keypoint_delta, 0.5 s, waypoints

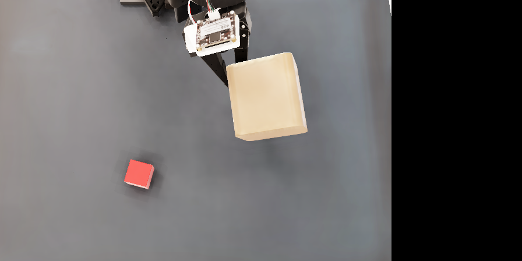R 60 458 178, 33 71 -62, -93 35 -9, 2. Camera 551, 1 97 24, 100 -1 0

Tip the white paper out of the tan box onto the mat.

R509547520524504525538489507
